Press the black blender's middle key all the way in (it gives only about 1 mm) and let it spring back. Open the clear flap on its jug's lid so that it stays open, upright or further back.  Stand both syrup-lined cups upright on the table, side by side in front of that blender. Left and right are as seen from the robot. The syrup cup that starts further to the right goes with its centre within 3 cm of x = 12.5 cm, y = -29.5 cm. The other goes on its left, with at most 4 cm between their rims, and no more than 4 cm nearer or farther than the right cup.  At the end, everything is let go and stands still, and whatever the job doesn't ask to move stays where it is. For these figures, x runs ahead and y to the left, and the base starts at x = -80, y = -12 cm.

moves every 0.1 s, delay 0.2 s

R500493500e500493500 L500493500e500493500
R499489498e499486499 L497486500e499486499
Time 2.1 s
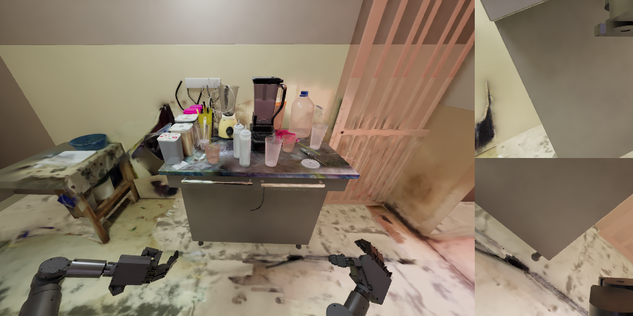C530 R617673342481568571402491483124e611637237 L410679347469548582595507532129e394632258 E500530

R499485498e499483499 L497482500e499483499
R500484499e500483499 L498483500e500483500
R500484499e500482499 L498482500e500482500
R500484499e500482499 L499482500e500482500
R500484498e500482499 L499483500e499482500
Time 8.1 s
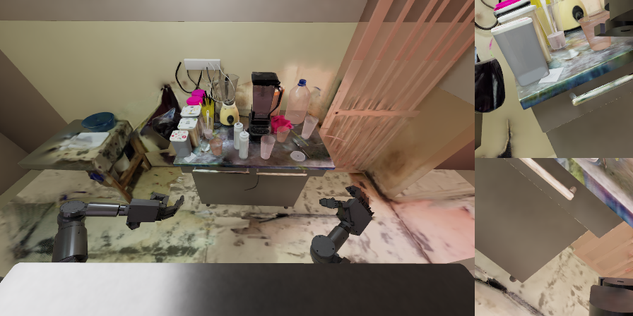C547 R611667341481568571402491482124e605632237 L404673346469548582594506532129e389628257 E500547

hold
R499499501e500500500
R495498504500497500500e500500499
R489496507501494500500e500500498
R482493511502492500500e499500499
R477490514502490500500e498500499
R472488516502488499500e498500498
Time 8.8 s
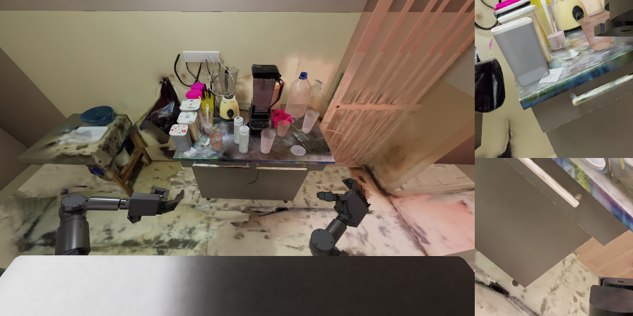C548 R607665344476567570404491475124e605632236 L404673345469548582594506532129e389628256 E500549

R467486517502486499500e498500497
R462484517502484499500e498500496
R458483515502482498500e498500496
R454481513503481497500e498500496
R451480510503480495500e498500496
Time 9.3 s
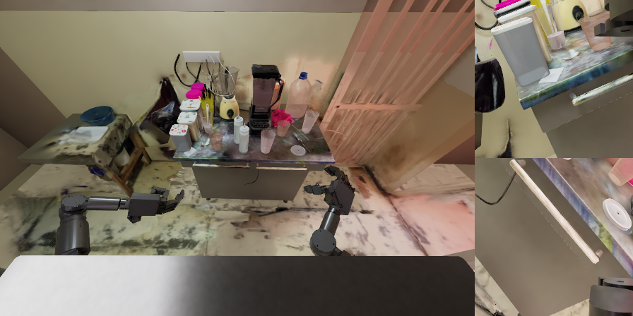C548 R588658353458565563415495448124e604632234 L404673345469548582594506532129e389628256 E500549

R449480506503479494500e498500496
R447480502502479494500e497500496
R448482498502479493500e497500495
R449484494502479492500e497499495
R451486489502479490500e497499495
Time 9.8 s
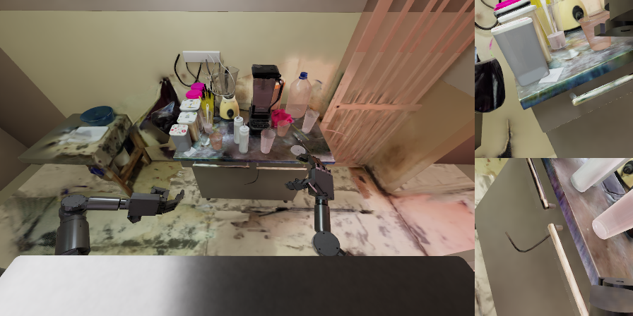C548 R560647355443568546441506419124e603632232 L404673345469548582594506532129e389628256 E500549

R453488485502479489500e497499495
R457493482501480488500e497499495
R461497479501481488500e497499495
R467501477501482487500e497499495
R472504477500483486500e497499495
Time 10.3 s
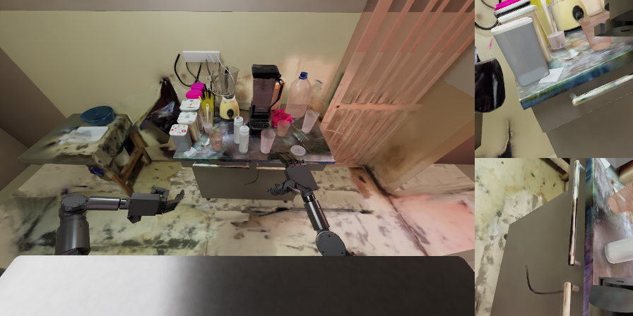C548 R535643346445579526478517404124e601632229 L404673345469548582594506532129e389628256 E500549

R477507476499484485500e497499496
R482510475499485486500e498499495
R487512476498487487500e498499495
R493513478499488486500e496499495
R498514479499489486500e497499496
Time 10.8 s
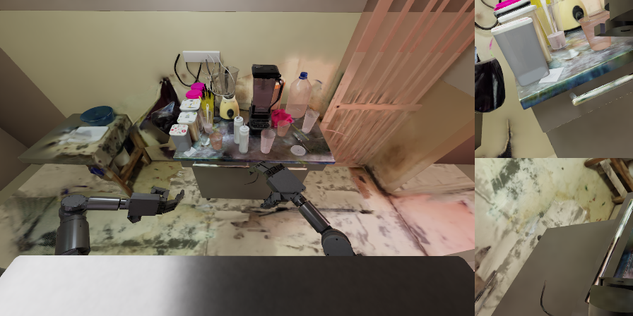C548 R523648333462592510512516402123e600632227 L404673345469548582594506532129e389628256 E500549

R499513480497491488500e498499496
R503514483497493488500e498499497
R506513485498493489500e498499497
R506512486498494491500e499499497
R505509489498496492500e499499498
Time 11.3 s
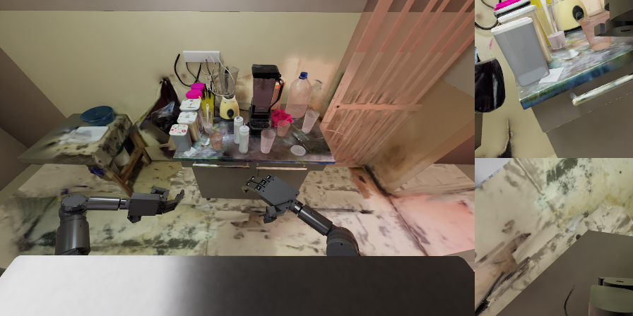C548 R524656323485599502531507405123e599631224 L404673345469548582594506532129e389628256 E500549

R505507491499497493500e499499498
R505505494499498496500e499499499
R503503497499499498500e499499500
Re499500501
hold
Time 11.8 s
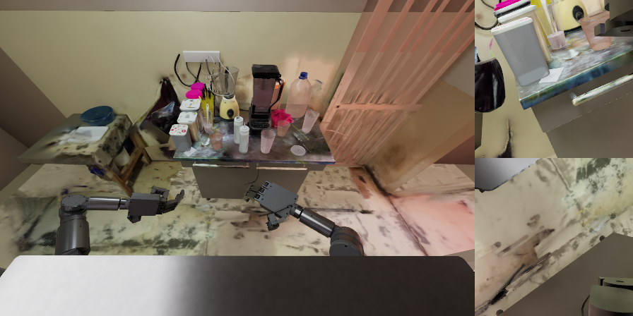C548 R526659319494600499536501407123e599631224 L404673345469548582594506532129e389628257 E500549

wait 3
R496498501501497500500 L503494502498498499493
R492497501501494500500 L506489503496496497493
R484494502503489499500 L513477505493493494496
R476491504504484499500 L518465508490490492495
R471490504504480500495 L524454512487487490495
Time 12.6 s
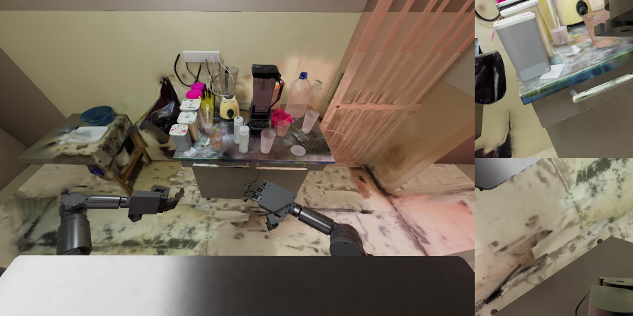C548 R522658319495600501545503411123e603631232 L407669346465556575592505539116e393627259 E500549

R469490505505479499495 L528448514484484488494
R472490505505480499500 L530444515485483487493
R475491504504482500500 L529445514485483487494
R482493502502488500500 L530445514484484487494e528479529
R489495502501493500500 L529444515484484488494e526474529
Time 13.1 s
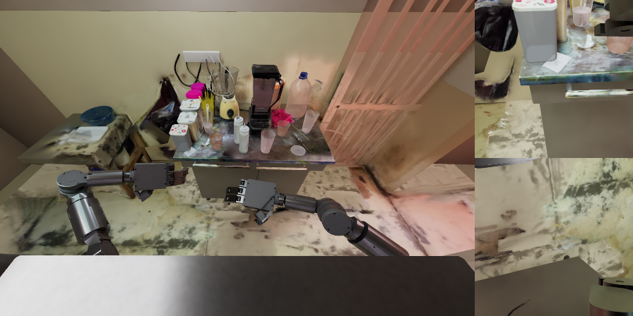C548 R506653321494600508575510434118e612627259 L421641353463583543577501564099e409621271 E500549

R495498501501497500500 L528444516485484488492
Re493503495 L529444515484483487493
Re492504493 L528444515484483488494
L528445515484483488494
L528444515485483488493
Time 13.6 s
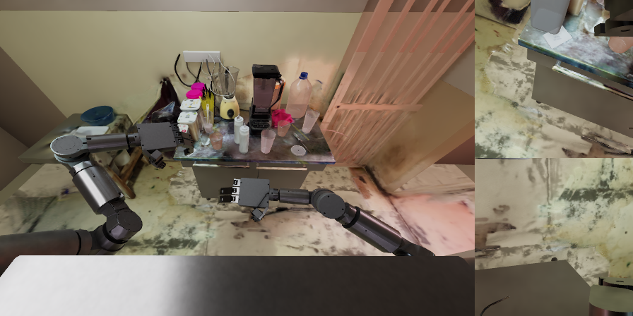C548 R504652322494599509578510439118e612624268 L437612360478598501554511584081e424605286 E500549

L528445514484484488494
L528444514484484488493
L528446514484483488493
L524452512486485490496
L520460510488488492500
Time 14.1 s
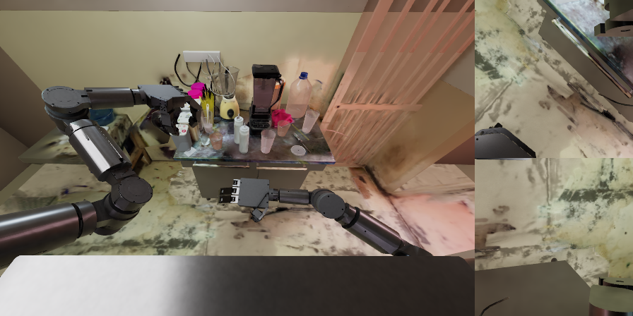C548 R504652321494599509579510439118e611624267 L452583367508594466529530591060e436583295 E500549

Re495502496 L513472507492492494500
Re495502496 L507483504496496497500
L503492502
Le496503501
Le496505501
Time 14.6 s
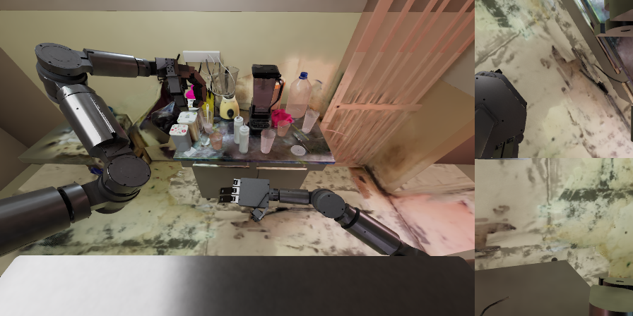C548 R504652321494599509579510439118e610625266 L459570370521587456521540589056e440570297 E500549

hold
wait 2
B505499499
B509497499
B514496499
B517495499
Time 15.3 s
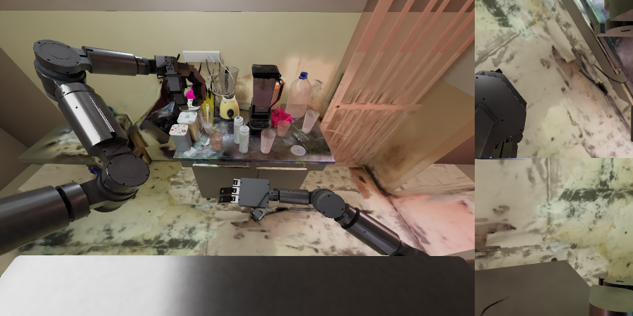C548 R504652322494599509578510439118e610625267 L459570371521587456520540589056e439570298 E500549

B518494499
B519494499
B519494499
B519494499
B519494499
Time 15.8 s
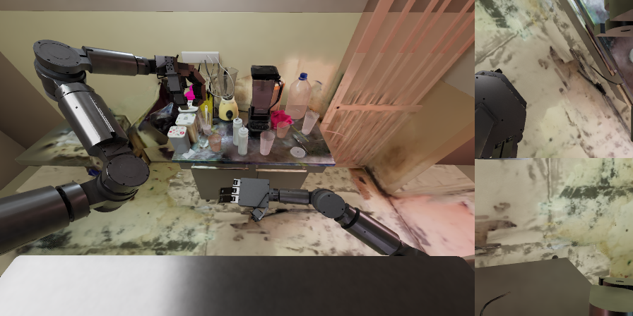C549 R505652323494599509577510437118e610624266 L460569373521587455522540589056e439569300 E500549

B518494498
B518494498
B518494499
B518494499
B519494499
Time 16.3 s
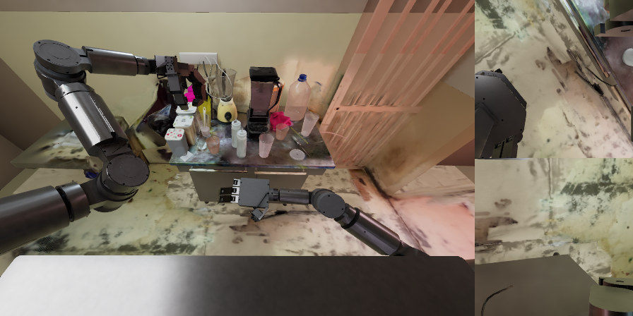C549 R506656321494599509579510439118e612628266 L461573369522587456520540589056e441573296 E500549

B519494499
B519494499
B519493499
B518493499
B518493499
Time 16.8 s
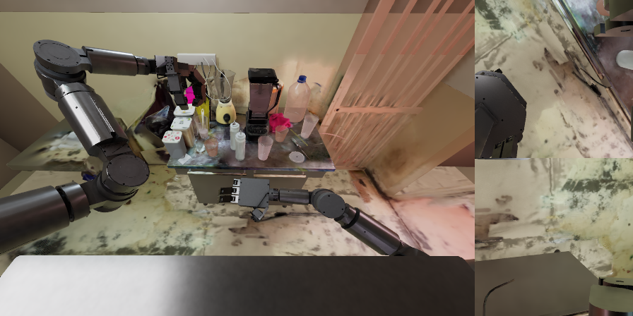C549 R506654323494599509578510439118e612626267 L461571372521587456521540589056e441572299 E500549

B518494499
B519494498
B519494498
B519494499
B519494499
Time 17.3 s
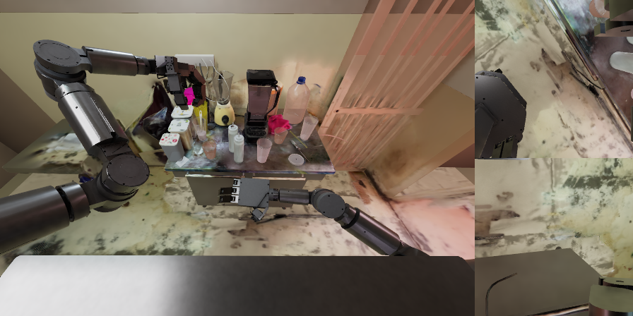C549 R506649323494599509578510439118e612621268 L461567372521587456521540589056e441567299 E500549

B518494499
B518494499
B518494499
B519494499
B519494499
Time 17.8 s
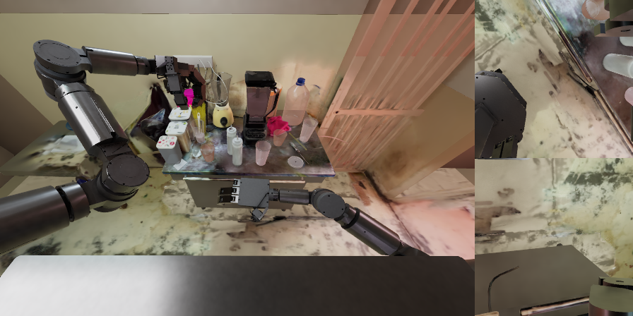C548 R505652324494599509579510439118e612625269 L460570372522587456520540589056e441570299 E500549

B519494499
B519494499
B518494499
B518494499
B518494498
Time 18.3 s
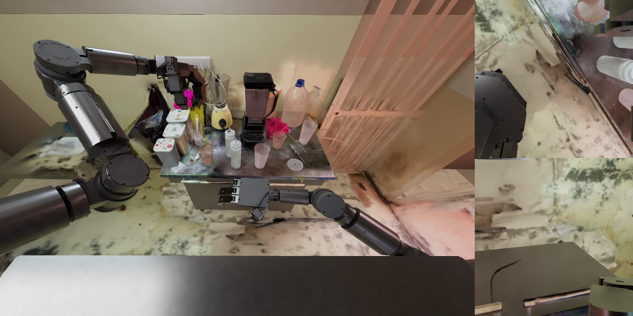C548 R507653324494599509579510439118e613625269 L462570373521587456520540589056e442571300 E500549

B518494498
B519493499
B519493499
B519493499
B519494499
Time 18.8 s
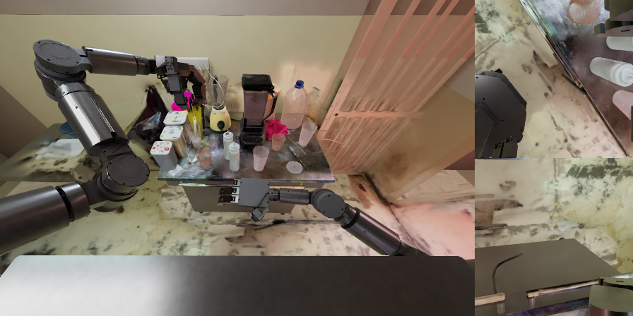C549 R504653324494599509578510438118e610626267 L459571373521587456521540589056e439571300 E500549

B519494499
B518494499
B518494499
B518494499
B518494498
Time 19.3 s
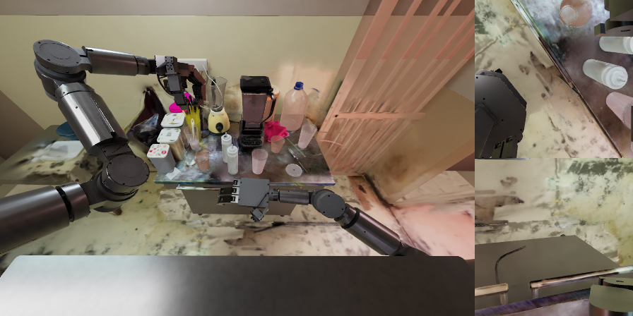C548 R505652324494599509578510438118e611624268 L460569373521587456521540589056e440570300 E500549

B519494499
B519494499
B519494499
B519494499
B519494498
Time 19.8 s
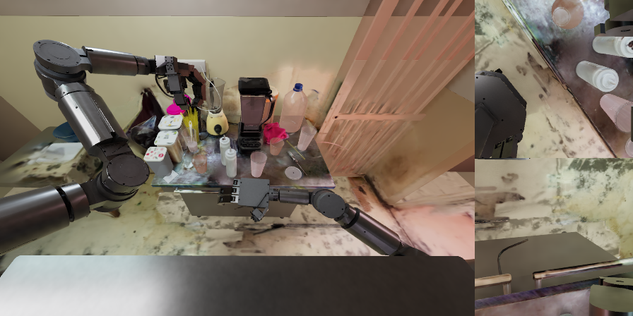C548 R505652324494599509578510438118e610625268 L460570373521587456521540589056e439570300 E500549

B518494499
B518494499
B518494499
B518494499
B519494499
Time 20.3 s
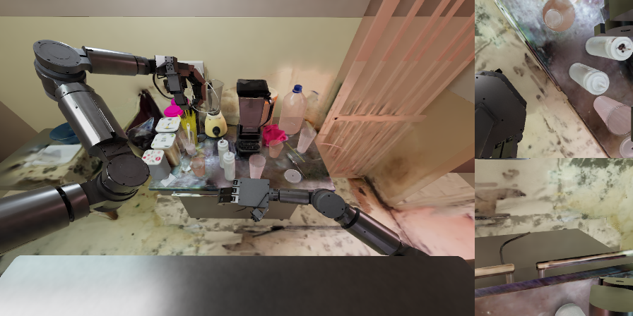C549 R505652319494599509578510438118e611624263 L460569368521587456521540589056e440570296 E500549

B519493498
B519493498
B519493499
B519494499
B518494499
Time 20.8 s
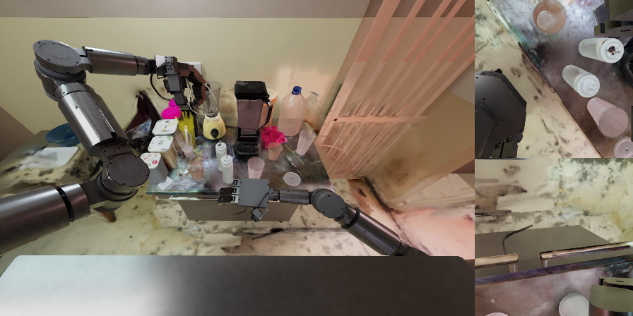C549 R507653322494599509578510439118e613626266 L462571371521587456521540589056e442571298 E500549

B518494499
B518494499
B519494499
B519494499
B519494499
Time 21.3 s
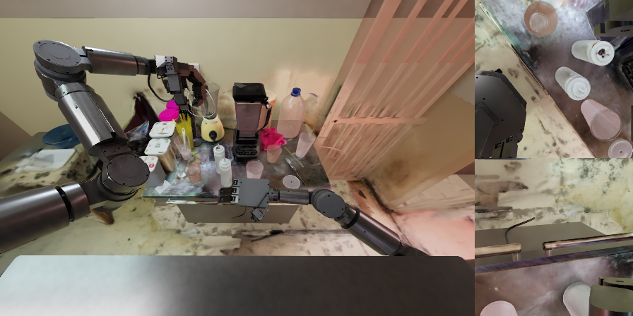C548 R508648324494599509579510439118e615620269 L463565372521587456520540589056e443566300 E500549

B519494499
B518494498
B518494498
B518494499
B518494499
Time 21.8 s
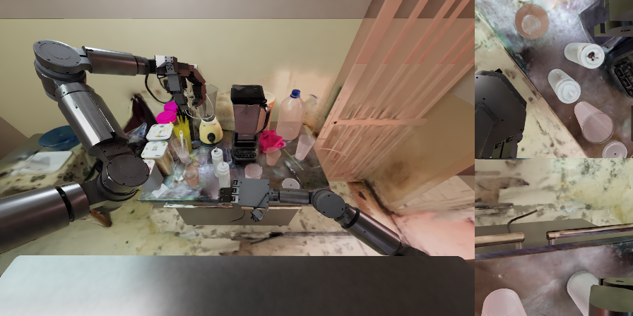C548 R505653321494599509578510438118e611626265 L461571370521587456521540589056e440571297 E500549

B519494499
B519494499
B519494499
B519494499
B518494499
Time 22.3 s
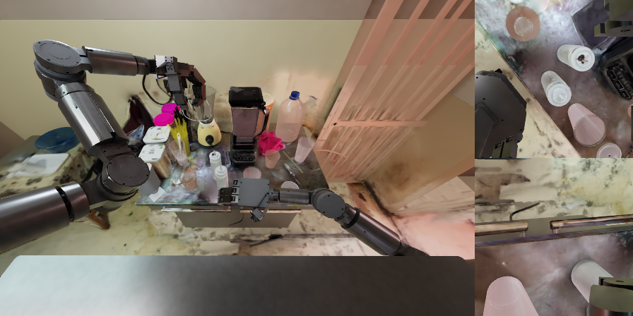C548 R506652324494599509578510438118e613624268 L462569373521587456521540589056e441570300 E500549

B518494499
B518494499
B519494499
B519493498
B519493498
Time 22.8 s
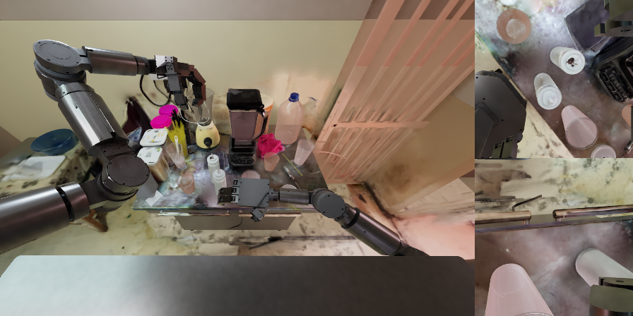C549 R506653323494599509579510439118e612625268 L461571372521587456520540589056e441571299 E500549

B519493499
B518494499
B518494499
B518494499
B519494499
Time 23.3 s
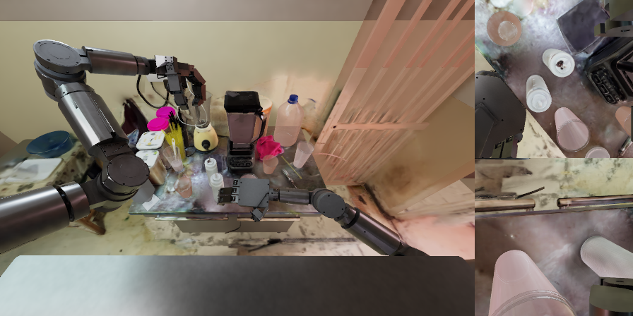C549 R505654322494599509578510438118e610626265 L460571372521587456522540589056e439572299 E500549

B519494499
B519494499
B519494499
B518494499
B518494498
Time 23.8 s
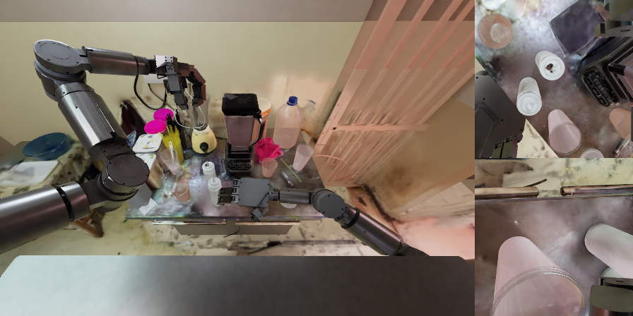C548 R505651324494599509578510439118e611623268 L460568373521587456521540589056e440568300 E500549

B518494498
B518494499
B519494499
B519494499
B519494499
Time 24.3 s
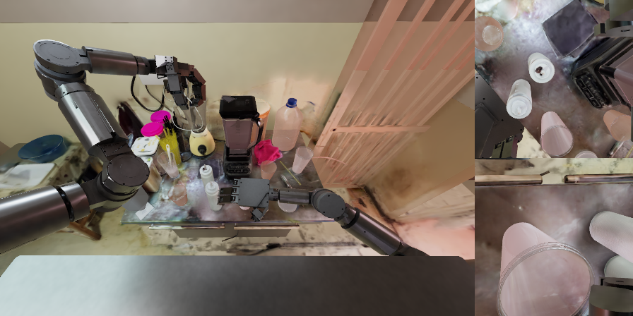C548 R503650323494599509578510438118e609623266 L458568372521587456521540589056e438568299 E500549

B519494499
B519494499
B518494499
B518494499
B518494499
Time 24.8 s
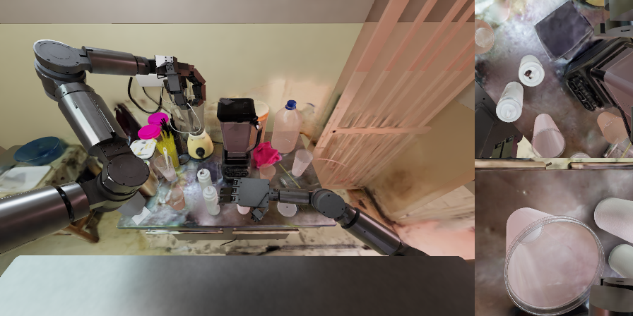C548 R505652322494599509578510439118e611624266 L460570371521587456521540589056e440570298 E500549

B519494499
B519493498
B519493498
B519493499
B519494499
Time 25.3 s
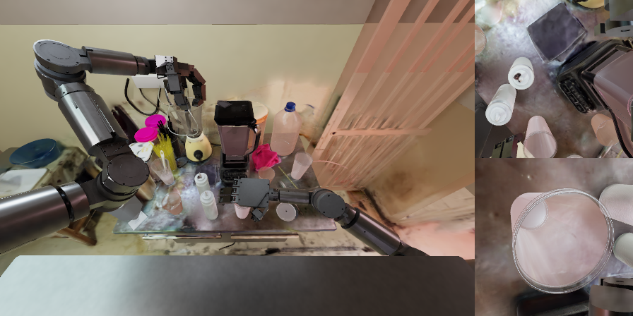C548 R508653326494599509578510438118e614626270 L463571375521587456521540589056e443571302 E500549

B518494499
B518494499
B518494499
B518494499
B519494498
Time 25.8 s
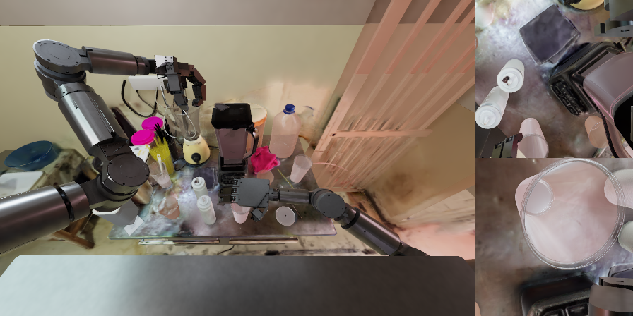C548 R508653328494599509578510439118e614625272 L463570377521587456521540589056e443571304 E500549

B519494499
B519494499
B519494499
B518494498
B518494499
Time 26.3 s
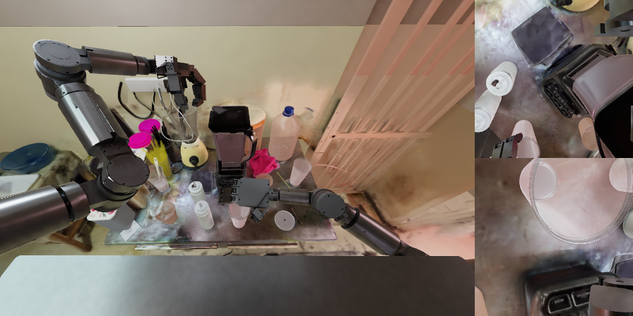C549 R506654322494599509578510438118e612627266 L461572371521587456521540589056e441572298 E500549

B518494499
B519494499
B514495499
B509497499
B505498499
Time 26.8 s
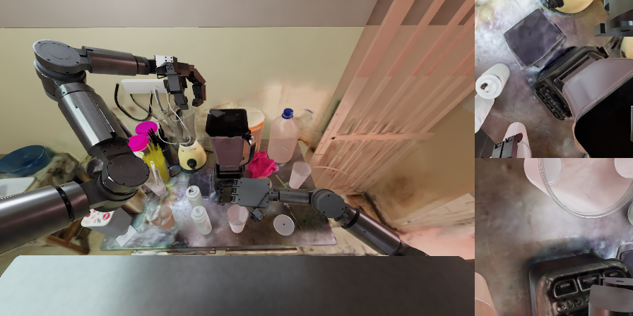C548 R506652325494599509578510438118e611624268 L461569374521587456521540589056e440570301 E500549

hold
hold
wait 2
R501504504499500500496
R501508508
R502518515498500500500
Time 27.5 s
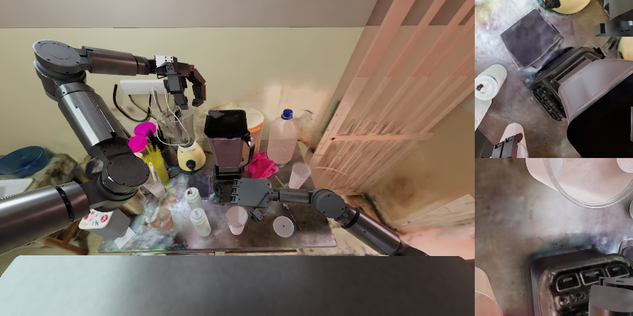C548 R505652325494599509578510439114e609623270 L460569374521587456521540589056e439569301 E500549

R502526522497500501500
R502529524496500501493
R501529524495501501493
R500526516496500501500
R500524510
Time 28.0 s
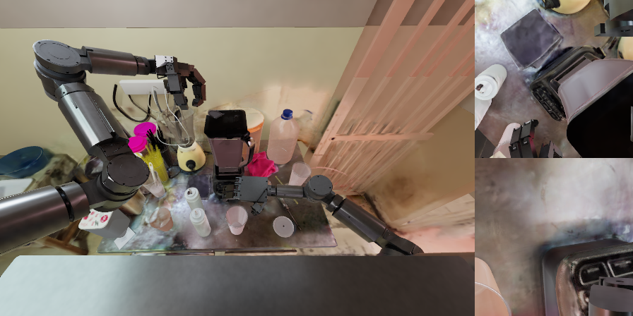C548 R506666337495600505578507438105e603621275 L460569374521587456521540589056e439569301 E500549

R498517505
R499512503
R500505502
hold
hold
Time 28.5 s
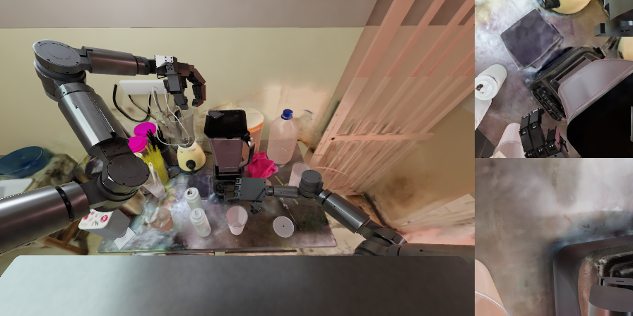C548 R506675340494600504578507438105e595618279 L460569374521587456521540589056e439569301 E500549

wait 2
R497502503
R495503506500501501500
R496504506
R497505506
R498504505
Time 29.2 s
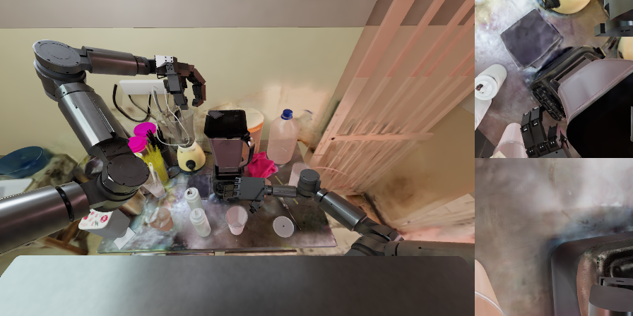C548 R505676343493600504578508438105e593616281 L460569374521587456521540589056e439569301 E500549

R499502503
R499500502
hold
hold
hold
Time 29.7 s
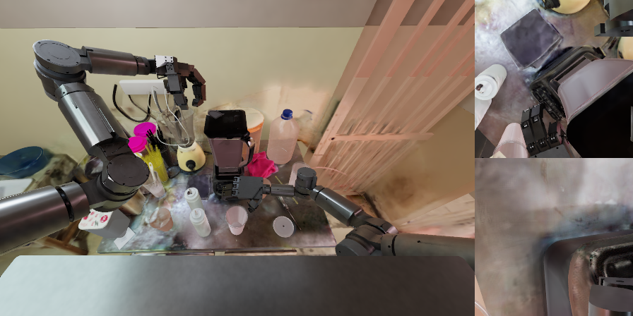C548 R503677343492600503578508438103e590613284 L460569374521587456521540589056e439569301 E500549

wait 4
R501502502501501499500
R501503503502501498500
R501503503
R501502502
R502502502
R502502502
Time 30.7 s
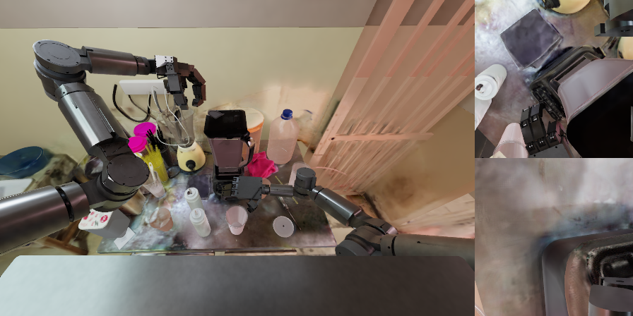C548 R503677343492600504578508438103e589614284 L460569374521587456521540589056e439569301 E500549

R502501502
R502501502
R502502502
R502502502
R502501502
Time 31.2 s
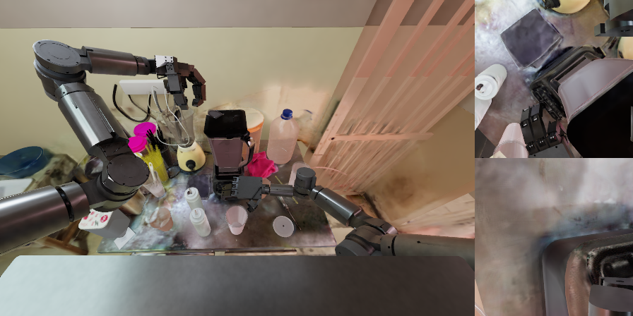C548 R503677344492600504578508438103e589614284 L460569374521587456521540589056e439569301 E500549

R502501502
R502502502
R501502502
R501501502
R502502502
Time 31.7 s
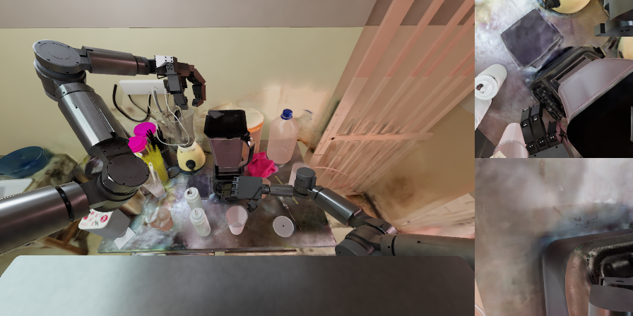C548 R503677344492600503578508438103e589614284 L460569374521587456521540589056e439569301 E500549

R503502503
R502502504
R502503505 B494499501
R503504507 B492499501
R502504508 B490499501
